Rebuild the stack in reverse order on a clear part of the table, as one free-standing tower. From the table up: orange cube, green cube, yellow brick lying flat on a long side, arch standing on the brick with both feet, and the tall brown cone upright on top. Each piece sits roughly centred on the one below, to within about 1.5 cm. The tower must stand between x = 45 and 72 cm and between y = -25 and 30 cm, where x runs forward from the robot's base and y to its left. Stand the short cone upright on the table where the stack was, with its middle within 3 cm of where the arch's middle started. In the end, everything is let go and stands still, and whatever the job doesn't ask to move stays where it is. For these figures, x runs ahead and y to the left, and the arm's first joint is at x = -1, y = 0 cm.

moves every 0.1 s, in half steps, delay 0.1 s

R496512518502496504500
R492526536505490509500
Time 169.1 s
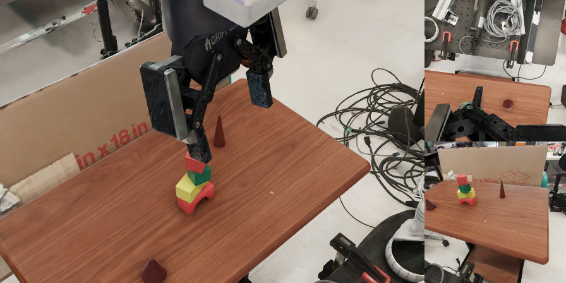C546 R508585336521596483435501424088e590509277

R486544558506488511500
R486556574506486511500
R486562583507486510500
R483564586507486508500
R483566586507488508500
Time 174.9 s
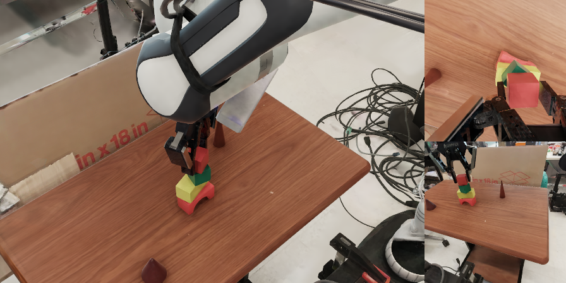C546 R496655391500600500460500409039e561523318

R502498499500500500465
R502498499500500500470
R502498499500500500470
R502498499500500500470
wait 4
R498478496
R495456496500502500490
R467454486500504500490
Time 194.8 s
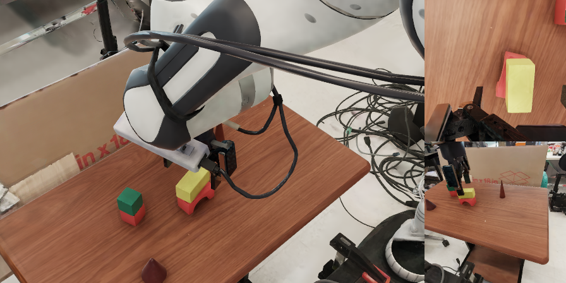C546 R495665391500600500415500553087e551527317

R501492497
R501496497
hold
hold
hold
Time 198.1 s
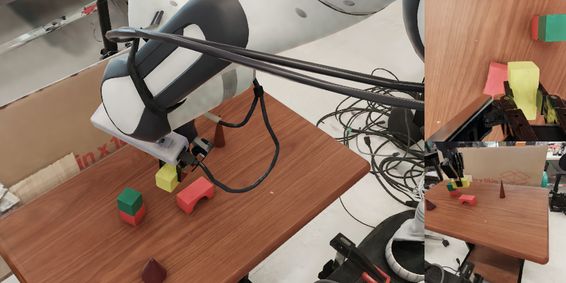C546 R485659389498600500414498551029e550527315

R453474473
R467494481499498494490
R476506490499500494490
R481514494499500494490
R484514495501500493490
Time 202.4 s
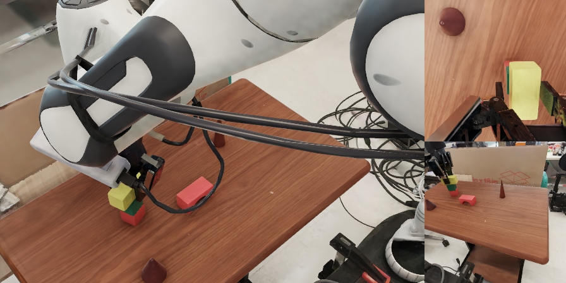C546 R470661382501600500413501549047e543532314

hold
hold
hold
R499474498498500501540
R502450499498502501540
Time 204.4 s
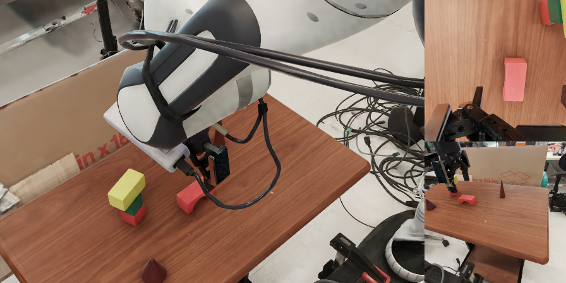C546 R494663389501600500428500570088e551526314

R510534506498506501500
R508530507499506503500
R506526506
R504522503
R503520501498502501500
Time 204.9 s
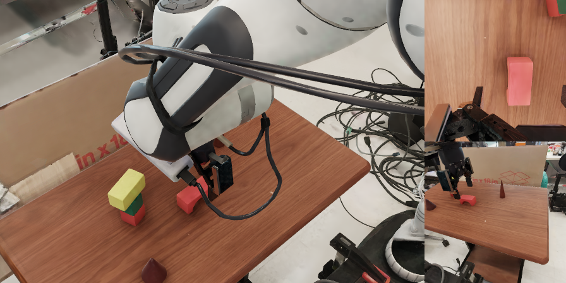C546 R496668390500600500431500572088e549528316

R503520501
R501516502
R498512501
R498508501
R496504500
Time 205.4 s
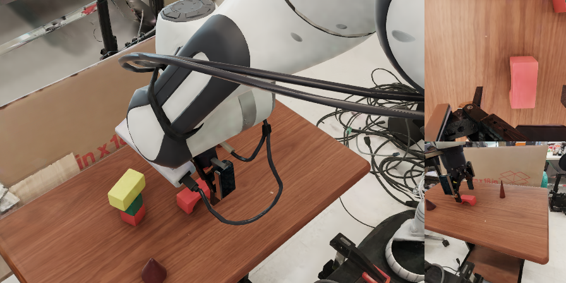C546 R497671390501600500432500573088e548529317

R496502500
R496502500
hold
hold
hold
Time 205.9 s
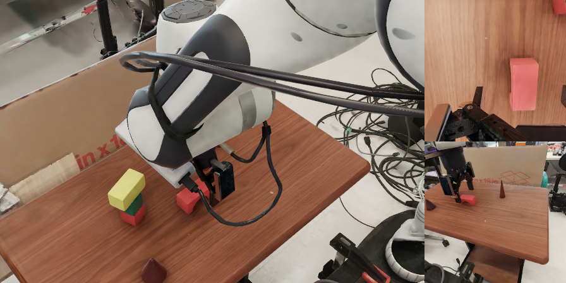C546 R497671389500600500432500573088e549529317

hold
hold
hold
hold
hold
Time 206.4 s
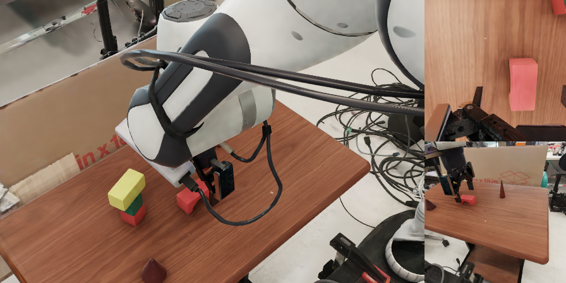C546 R496671390500600500432500573088e549529318

hold
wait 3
R499518503
R498534505
R498532505502500499485
R497526506502500499485
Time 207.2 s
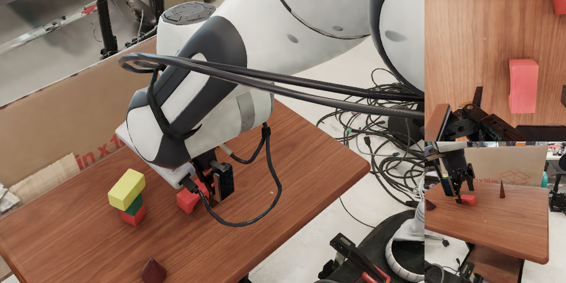C546 R496673390500600499431501573086e548530318

R496514505503500501474
R495504503501500502484
R496500502501500502472
R498498501501500502480
R498498501501500502460
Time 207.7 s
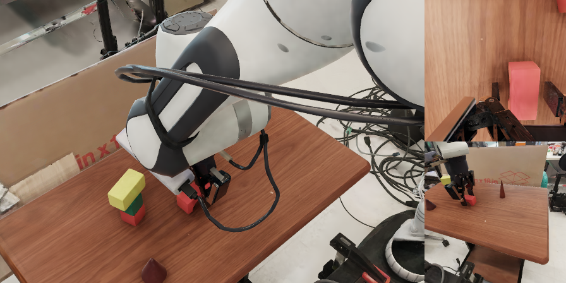C546 R496676390500600500431500573050e546532320

R500500500500500500460
R501500497500500500460
R501500497500500500465
R501500497500500500470
R501500497500500500470
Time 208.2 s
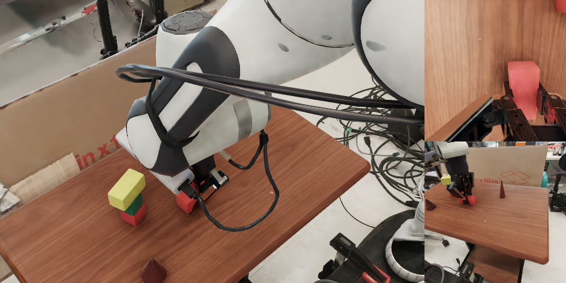C546 R496676391500600500431500573029e546532319

R501500497500500500470
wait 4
R502478499500496500490
R502456499500490500490
R495414496500482500490
R491374491499476498490
R471350480498472496490
R449342469498470496490
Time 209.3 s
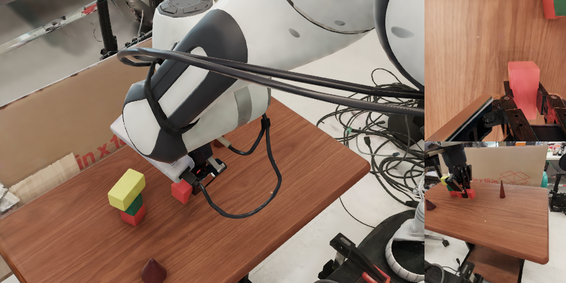C546 R493667391498600501426498567029e549529317

R430372463498472496490
R424410461499476494490
R430444468498480492490
R447470479500484491490
R459494488500488491490
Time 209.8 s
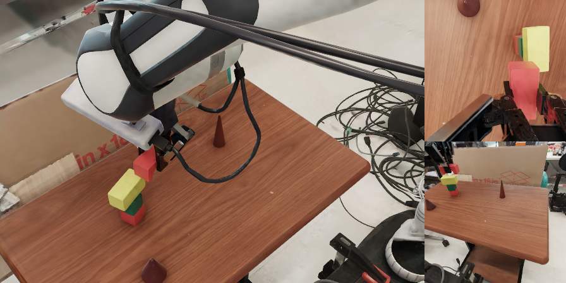C546 R479647385496600500416497555029e554523311

R469510497500490491490
R473522501500492491490
R476524502500494491490
R479520503501494490490
R481514503502494492490
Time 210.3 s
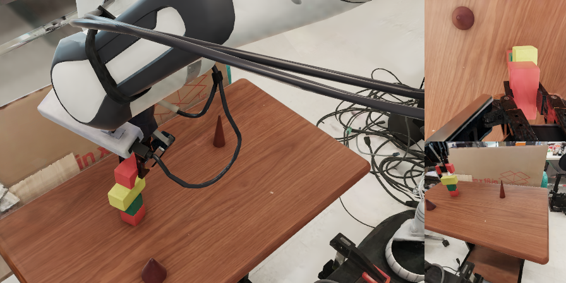C546 R473649382497600499414498551029e551525311

R483510502501496493490
R484510504502496495490
R484510504502496495490
R487508505502496495490
R489506506502498495490
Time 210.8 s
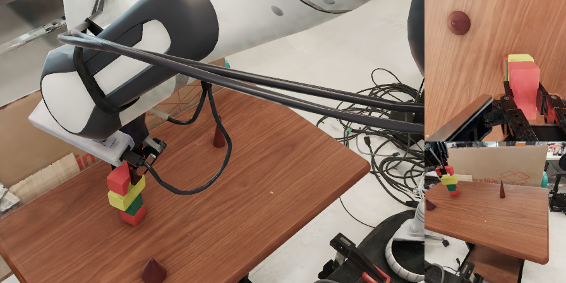C546 R470651381497600499413498549029e548527312

R493502508502498495490
R496500509503498494490
R498498508502498495490
R499498507502498495490
R501500506502498495490
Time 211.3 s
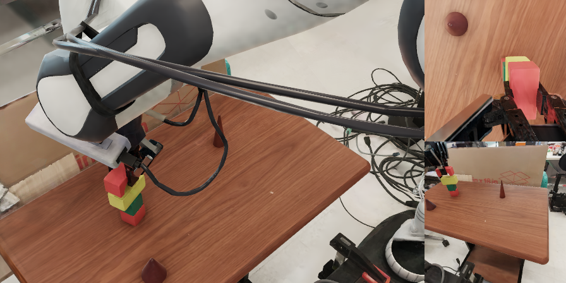C546 R469652381498600499412498548029e547527312

R503500505502500495490
R504500503
hold
hold
hold
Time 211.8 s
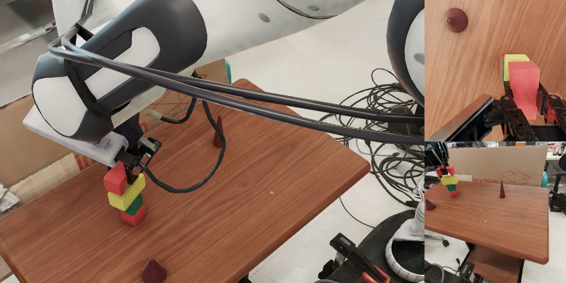C546 R469652382500600500412500547029e546528312

hold
hold
hold
hold
R502502499
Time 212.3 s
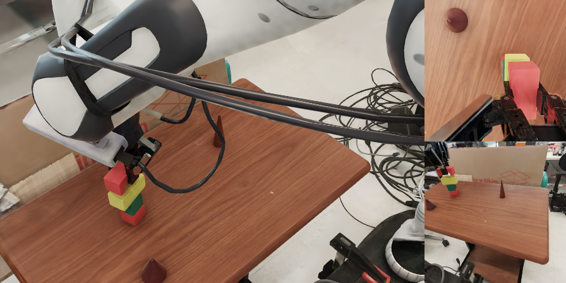C546 R469652382500600500412500548029e546528312

R502506499
R502510499
R503514501
R501516502
R501514502
R499510503501502502518
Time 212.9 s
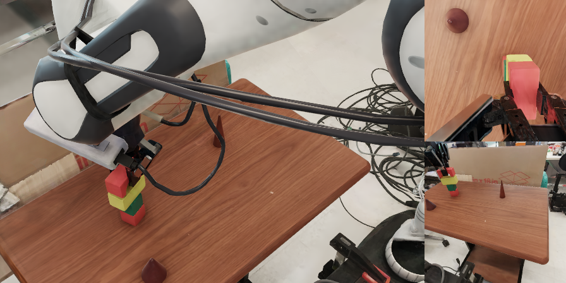C546 R469653382501600500412501548029e546528312

R497506504501502502518
R497504504501502502518
R497504504501500502511
R497504504
R497504504
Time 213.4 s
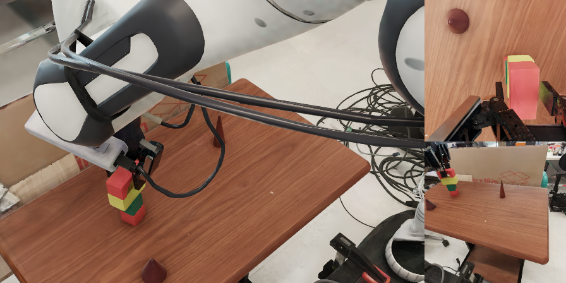C546 R470654382501600499413501549047e546529313

R496504505
R496502505
R496502505
R496500502
hold
hold
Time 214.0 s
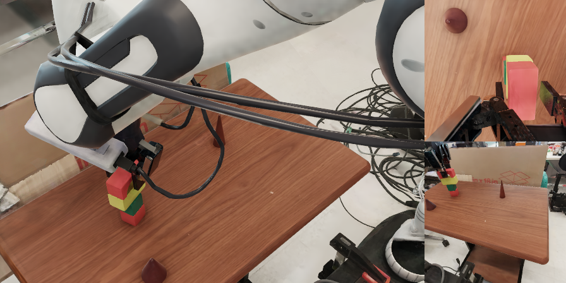C546 R469654382501600500413501549047e545529313

R500476500500500500540
R500452500500500500540
R508414482500498500537
R521380459497498499528
R538392427496498497518
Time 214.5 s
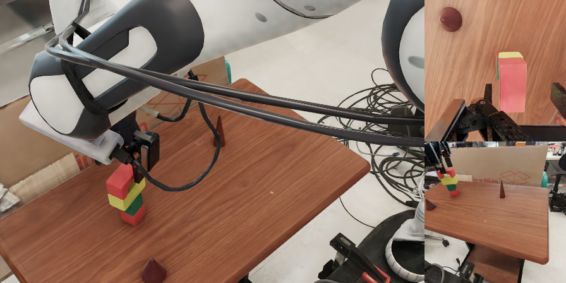C546 R468649383499600501413499549074e547528312

R549416403496498497509
R560450383
R556478401
R552512412
R549538423
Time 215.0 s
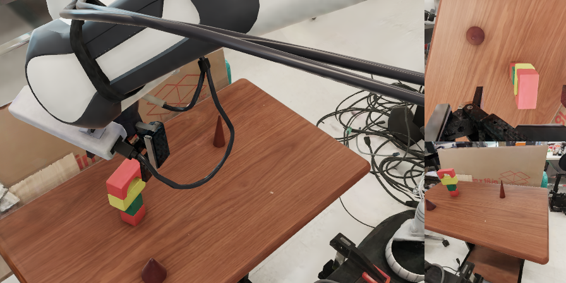C546 R471638371499600500412499547088e556520304

R546560425501500497500
R538552436
R532558442
R526564452501498502500
R524570457
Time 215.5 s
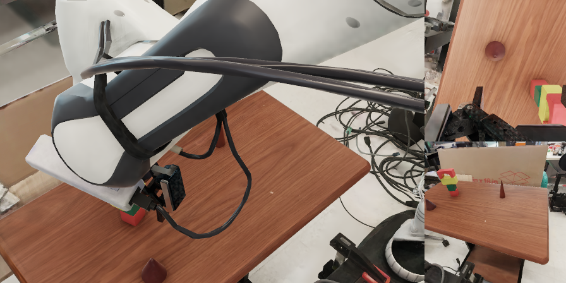C546 R476648361501600500412501547088e557519303

R523568463
R517562468
R512554473
R507546476
R506538478
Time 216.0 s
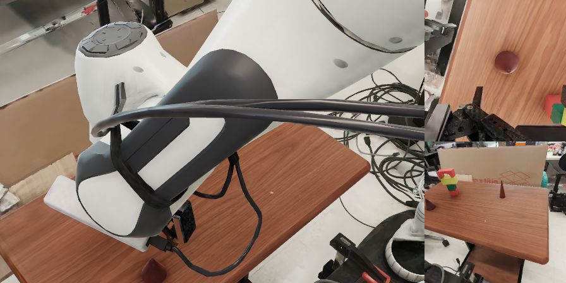C546 R479659357500600500411500545088e554520304

R505532479
R505526479
R505522479
R505520479
R505520479
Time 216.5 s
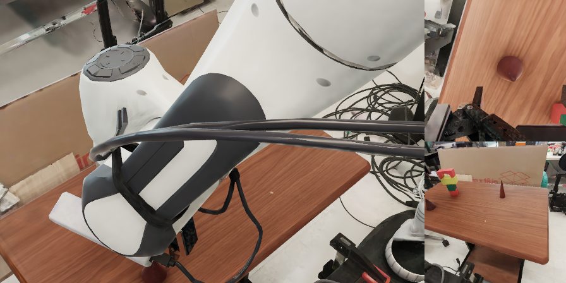C546 R480665357501600501411500545088e551522305

R505518479
R506514481
R504508482
R504504482
R504500482
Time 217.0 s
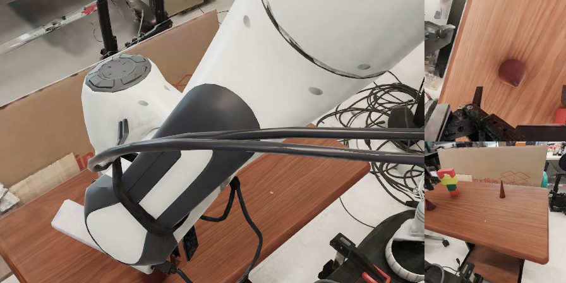C546 R480668356501600501411500545088e550523305

R505500484
R505500484
R504500486
R503498489
R503496494
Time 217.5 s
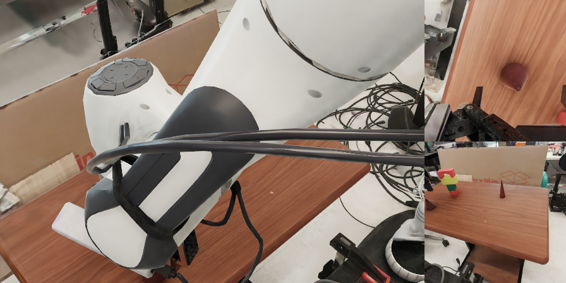C546 R480668355500600500411500546088e550523305

R503494496
R501492497
R502492499
R502494499
hold
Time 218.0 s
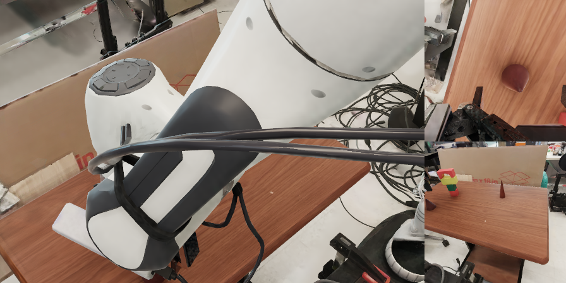C546 R480668354500600500411500546088e550523305

hold
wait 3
R501520502501498497500
R501540502
R501550502
R498554505
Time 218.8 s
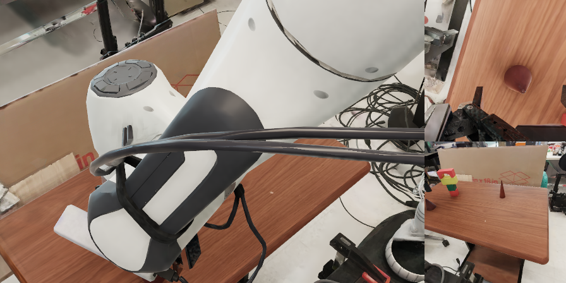C546 R481669353500600500411500546088e550523305

R495544507500498500488
R493532508501498502488
R490520507501498502477
R489514508501498502486
R489512508501498502473
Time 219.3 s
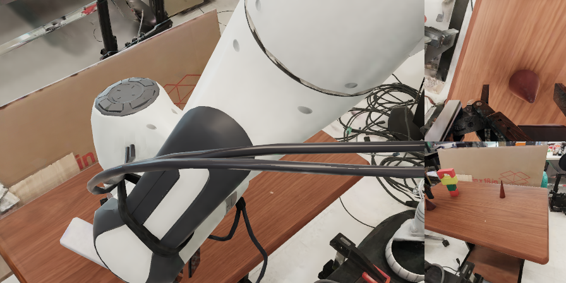C546 R482674353501600500411501546069e547525306

R490512507501498502483
R490512507500498500460
R492510507500498500460
R494506506500498500460
R496502505500498500466
